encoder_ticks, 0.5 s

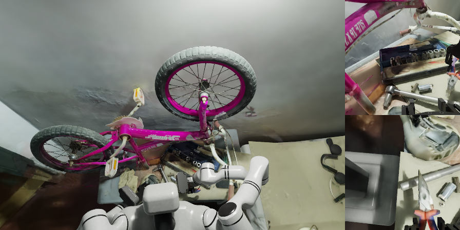R joints 41 82 -152 -114 -123 -61 167, 184 -102 91, -3 24 -97, 100 10 -1, 37. L joints 31 -82 144 123 149 12 -157, 181 84 149, 54 -58 -62, -73 -68 0, 46. Camera -19 -33 1398, 45 -1 -89, -5 -100 -1
2510,2985,321,753,647,1356,3944,37,2404,1117,3684,3447,3740,2188,266,46

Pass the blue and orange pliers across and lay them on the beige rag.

2630,3026,351,845,809,1353,3711,0,2186,1105,3767,3418,3689,2258,276,45
